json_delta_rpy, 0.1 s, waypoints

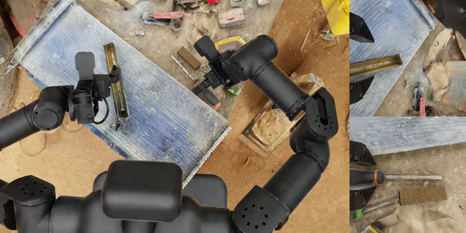R 433 -138 22, -7 34 -94, 66 -69 -30, 39. L 439 177 159, 57 3 -82, 6 -100 0, 63. Camera 79 -70 1429, 17 1 -98, 5 -100 0

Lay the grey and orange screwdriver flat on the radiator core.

{"right": {"position": {"x": 1.9, "y": -2.7, "z": -0.1}, "rotation": {"roll": -0.2, "pitch": -0.2, "yaw": -0.2}, "grip": 0.34}, "left": {"position": {"x": -0.1, "y": -1.2, "z": 1.1}, "rotation": {"roll": -0.3, "pitch": 0.2, "yaw": -0.2}}}
